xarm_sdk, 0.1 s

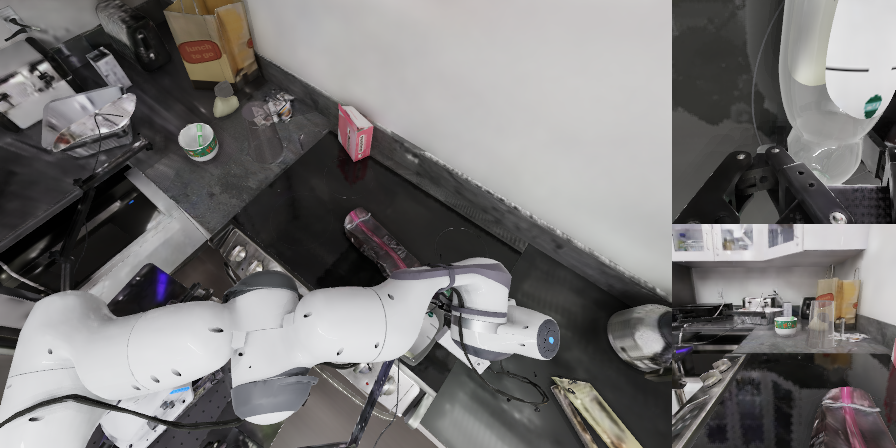R 520 -520 28, 17 40 -90, 3 91 41, 59. Camera 209 -370 914, 39 23 -89, 51 -86 0
arm.set_servo_cartesian([519.9, -520.0, 28.4, 155.5, 8.3, 174.2])
arm.set_gripper_position(565)

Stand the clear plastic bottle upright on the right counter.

arm.set_servo_cartesian([514.0, -526.7, 33.2, 156.4, 8.8, 176.1])
arm.set_gripper_position(186)
